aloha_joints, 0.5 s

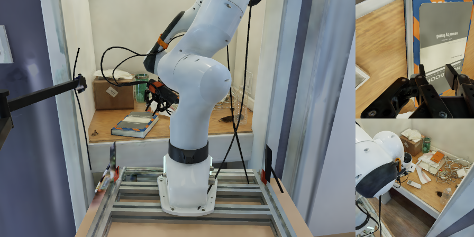R joints -58 29 65 -151 3 177 12, 467 171 89, 19 47 -86, 19 84 51, 36. Camera -694 19 506, 93 2 -36, 2 -100 0
[-1.016, 0.514, 1.140, -2.644, 0.054, 3.095, 0.214, 0.41]

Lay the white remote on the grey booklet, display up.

[-1.186, 0.509, 1.196, -2.545, -0.224, 2.752, -0.218, 0.53]
